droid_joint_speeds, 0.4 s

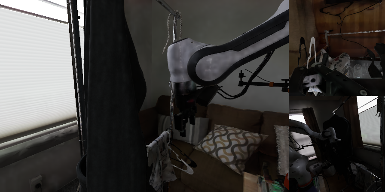R joints -11 -29 25 -145 0 112 14, 366 55 596, -7 -24 -97, 6 97 -24, 85. Camera 192 588 838, 59 -79 -19, -80 -60 0

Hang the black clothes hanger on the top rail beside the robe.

[-0.75, 0.74, 0.20, 0.04, 0.12, 0.88, -0.87, 0.00]
